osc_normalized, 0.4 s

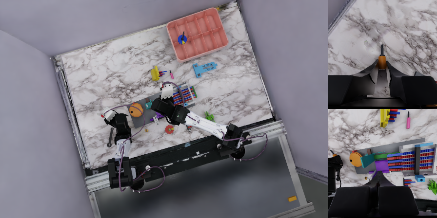R 323 29 144, 55 12 -83, -6 -98 -18, 0. L 356 329 19, 72 45 -53, 52 -85 -1, 21. Camera 228 49 1462, 5 -1 -100, -29 -96 0

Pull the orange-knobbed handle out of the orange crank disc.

[0.004, -0.007, -0.013, -0.012, 0.002, -0.005, 1.00, 0.001, 0.004, -0.002, 0.000, 0.000, 0.000, 1.00]
